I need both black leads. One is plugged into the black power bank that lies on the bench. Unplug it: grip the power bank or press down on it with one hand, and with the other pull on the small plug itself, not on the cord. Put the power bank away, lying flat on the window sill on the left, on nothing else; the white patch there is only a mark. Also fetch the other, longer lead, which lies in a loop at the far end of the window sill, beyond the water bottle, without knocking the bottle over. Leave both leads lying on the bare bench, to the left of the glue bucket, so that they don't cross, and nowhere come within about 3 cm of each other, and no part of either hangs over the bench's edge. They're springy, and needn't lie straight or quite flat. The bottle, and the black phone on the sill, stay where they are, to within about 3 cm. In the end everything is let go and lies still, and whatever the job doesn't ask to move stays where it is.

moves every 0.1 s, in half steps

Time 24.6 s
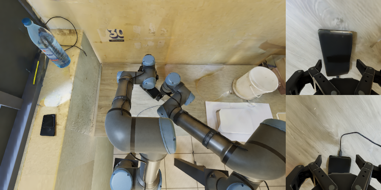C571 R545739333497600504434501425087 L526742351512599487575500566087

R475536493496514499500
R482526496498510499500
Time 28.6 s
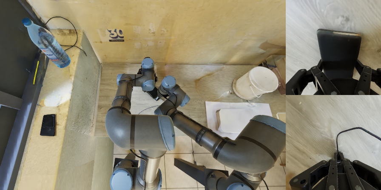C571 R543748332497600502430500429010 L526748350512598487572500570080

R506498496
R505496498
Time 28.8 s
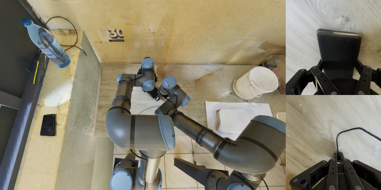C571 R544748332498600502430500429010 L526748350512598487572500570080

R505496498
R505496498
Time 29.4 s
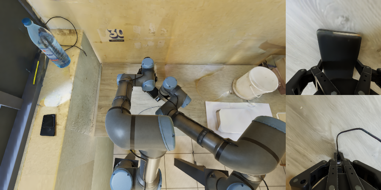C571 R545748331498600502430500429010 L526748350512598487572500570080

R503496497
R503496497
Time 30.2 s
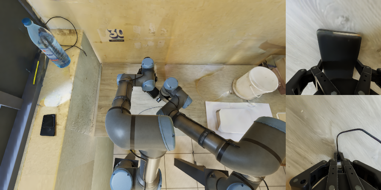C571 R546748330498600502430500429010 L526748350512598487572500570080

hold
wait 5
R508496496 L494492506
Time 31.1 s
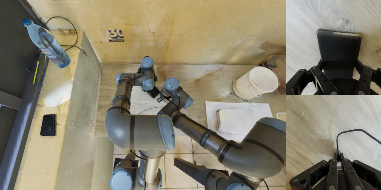C571 R547747328497600502430500429010 L525746350512598487572500570080

R527492497 L486474516
R530496505504498495490 L483474511
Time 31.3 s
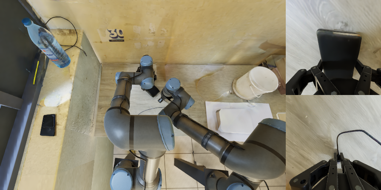C571 R550746328498600503431501428010 L523744352512598487572500570080

R532496505504498495490 L481474506
R530496506505496493490 L480474501
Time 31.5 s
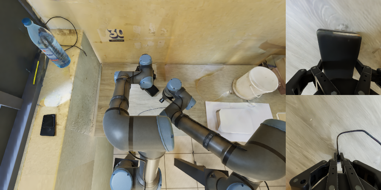C571 R552746329500600504431503428010 L522742352512598487572500570080

R530498506504494495490 L479474499
R529498508505496493490 L481474495
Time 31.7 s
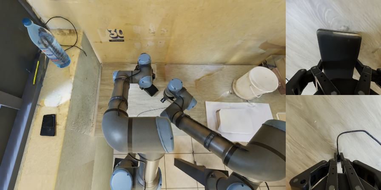C571 R555746329501600506433505426010 L520740352512598487572500570080

R531498509505496493490 L481474493
R529498508505496493490 L483478489
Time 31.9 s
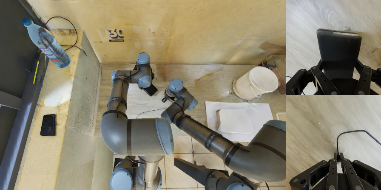C571 R557745330503600507433508426010 L518737351512598487572500570080

R531498507502496494490 L480478491
R529498508504496495490 L481478489
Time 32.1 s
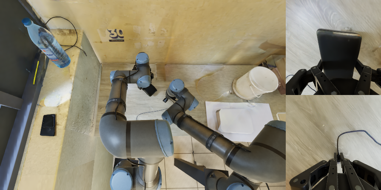C571 R560745331505600508435509425010 L517736350512598487572500570080

R531498509505496493490 L481478489
R529498508505496493490 L481478487
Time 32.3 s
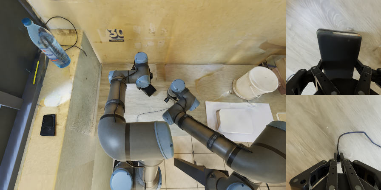C571 R562745331507599510436512424010 L515734349512598487572500570080

R531498507505496493490 L481478489
R519498505501498496521 L481478487500486500490
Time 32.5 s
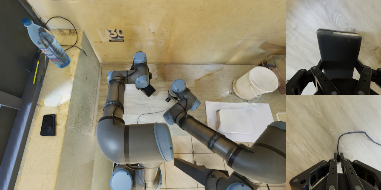C571 R565745332509599511437514424010 L513732348512598487571500570080

R510498502501498498521 L481480487500470500490
R501494503500500500521 L481480487500458500490
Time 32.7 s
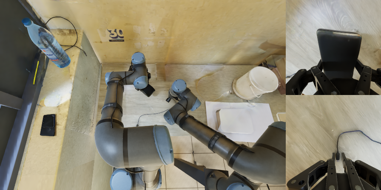C571 R565744332509599511437514423025 L512730346514598488563500577080

R502494501500500500513 L483478489500456500490
R502476501 L476470485500456500490
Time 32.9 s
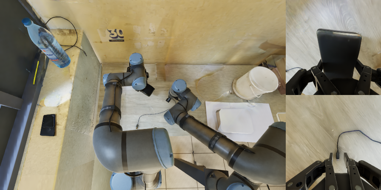C571 R565744332509599511437514423031 L510728345515598490552500585080

R502462501 L470464478500454500490
R519436505 L455448467500454500490
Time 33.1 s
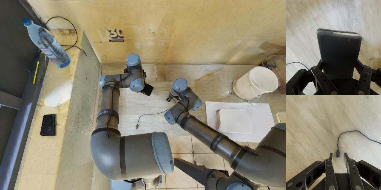C571 R566740332509599511437514423031 L507724343516598493539500592080

R540422508 L445438459500454500490
R554426509 L442434456500456500490
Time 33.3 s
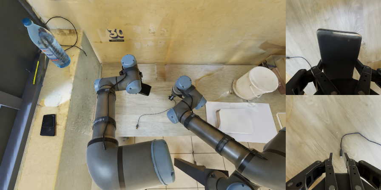C571 R570733333509599511437514423031 L502718339517598495526500597080

R550440509 L445438459500456500490
R548454509 L448442462500456500490
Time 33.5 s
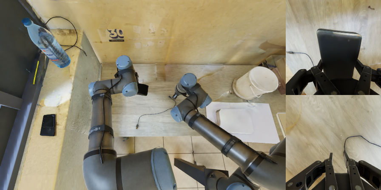C571 R574728333509599511437514423031 L497713336518598497512500599080

R548452509 L448442462500454500490
R548452509 L448442460500454500490
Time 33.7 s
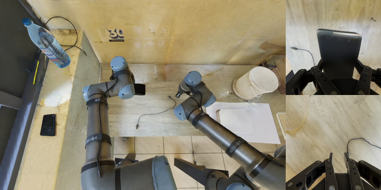C571 R578723334509599511437514423031 L492708332518598500498500600080

R548452509 L448442460500454500490
R546454508 L448442460500456500490
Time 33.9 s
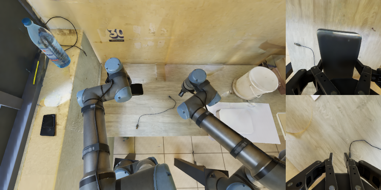C571 R583719335509599511437514423031 L487702328517598503484500599080

R548452509 L448442462500456500490
R545452510 L448442460500456500490
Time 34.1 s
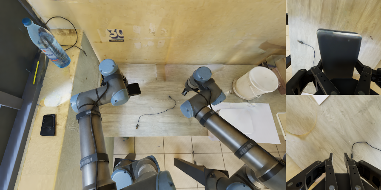C571 R587715335509599511437514423031 L483697325517598505470500595080

R547452511 L448442462500454500490
R548452509 L448440460500454500490
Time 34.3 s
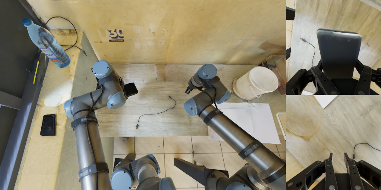C571 R591711336509599511437514423031 L478692321516598507457500590080

R548452509 L448442462500454500490
R548452509 L448442462500456500490
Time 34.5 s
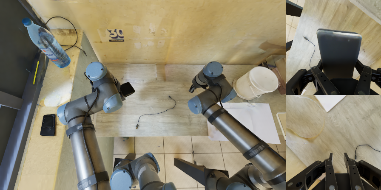C571 R595707337509599511437514423031 L473687318515598509444500583080

R546452508 L445442463500456500490
R548452509 L442440466500454500490
